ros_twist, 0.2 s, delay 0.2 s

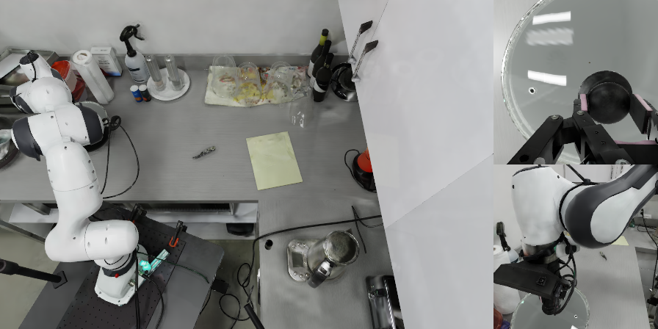R 461 520 164, -2 1 -100, 93 37 -1, 45. Camera -43 -504 1328, 42 16 -89, 35 -93 0

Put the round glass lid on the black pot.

twist: {linear: {x: 0.000, y: 0.000, z: 0.000}, angular: {x: 0.00, y: 0.00, z: 0.00}}
gripper: {position: 0.005}
